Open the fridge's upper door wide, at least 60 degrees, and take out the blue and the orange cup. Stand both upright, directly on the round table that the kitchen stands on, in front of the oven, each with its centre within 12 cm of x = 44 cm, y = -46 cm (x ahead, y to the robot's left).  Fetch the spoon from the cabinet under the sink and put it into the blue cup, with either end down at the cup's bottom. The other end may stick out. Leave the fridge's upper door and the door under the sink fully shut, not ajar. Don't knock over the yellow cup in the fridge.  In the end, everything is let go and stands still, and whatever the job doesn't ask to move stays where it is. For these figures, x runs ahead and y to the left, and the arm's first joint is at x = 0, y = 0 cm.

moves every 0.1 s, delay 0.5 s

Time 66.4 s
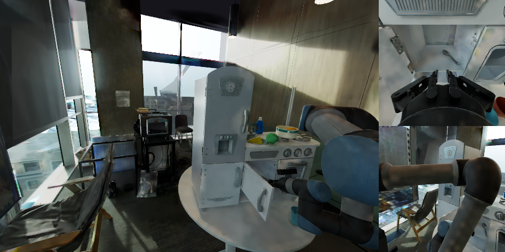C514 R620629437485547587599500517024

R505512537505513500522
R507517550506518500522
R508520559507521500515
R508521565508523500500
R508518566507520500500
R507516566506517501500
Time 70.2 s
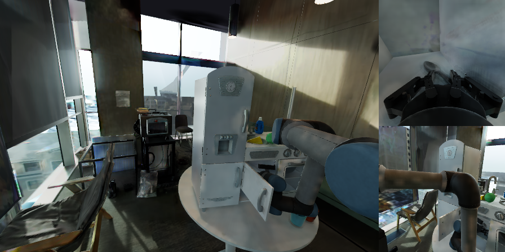C514 R626642480513538592599500486046

R500501499500500500461
R501502499500500500475
R501501498499500500487
R501502498499500501492
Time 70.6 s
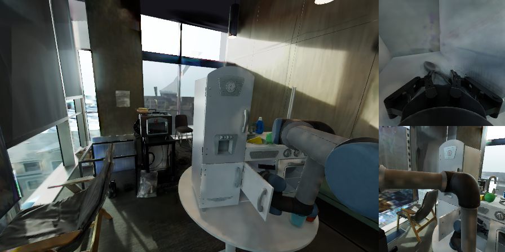C514 R626642480513538592599500486043

R501502498499500500492
R501502498499500500492
R501502498
R501501498
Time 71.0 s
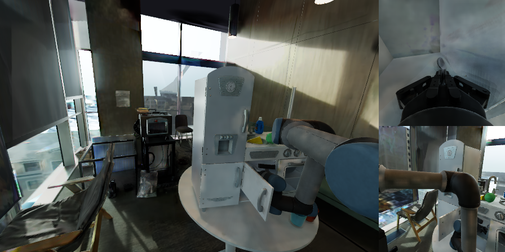C514 R626641480513537592599500486008

R501501498
R501501498
R501502498
R501502498
R501501498
R501501498
R501501498
R501501499
R501501499
R501501499
R501501499
R501501499
R501501499
R501501499
R501501499
R501504498499500501522
R502506498498499501522
R502506498498499501522
R502506497498499501522
R501505497498500501519
R501503498
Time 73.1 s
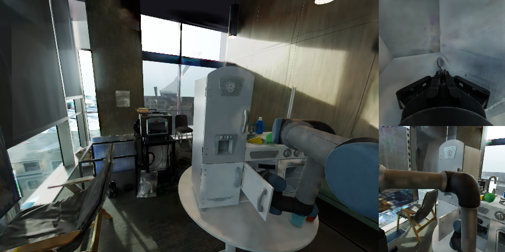C514 R626641480513537592599500486008

R501503498
R501503498
R501503498
R501503498
